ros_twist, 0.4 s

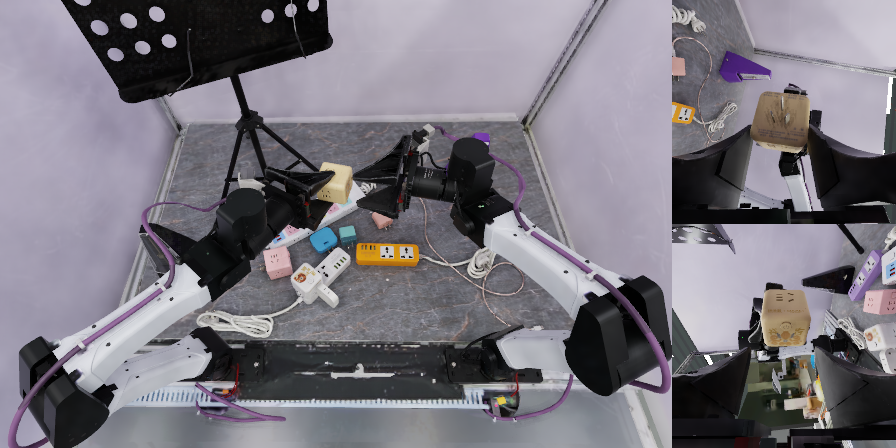R 271 -16 315, 28 96 -8, -3 -7 -100, 79. L 278 53 306, 83 -53 -19, 21 -3 98, 60. Camera -108 15 850, 49 3 -87, 1 -100 -3

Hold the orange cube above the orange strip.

right_twist: {linear: {x: 0.008, y: 0.059, z: -0.012}, angular: {x: 0.02, y: 0.04, z: 0.00}}
right_gripper: {position: 0.080}
left_twist: {linear: {x: 0.001, y: 0.000, z: 0.001}, angular: {x: -0.01, y: 0.01, z: 0.01}}
left_gripper: {position: 0.046}
